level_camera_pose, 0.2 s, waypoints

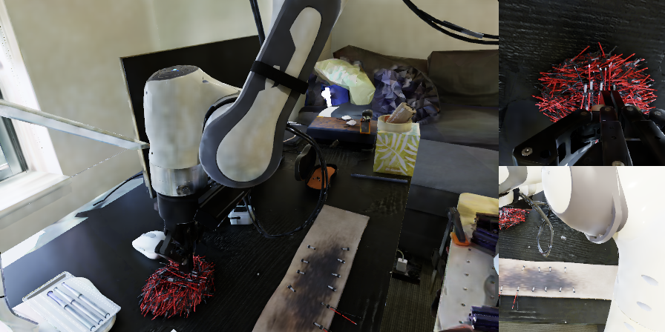R -134 429 485, -7 100 1, -40 -2 -91, 4. Camera 497, -2 44 90, 100 5 0
R467607371493600501460498409004

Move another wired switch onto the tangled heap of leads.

R464612373495600502462500408000
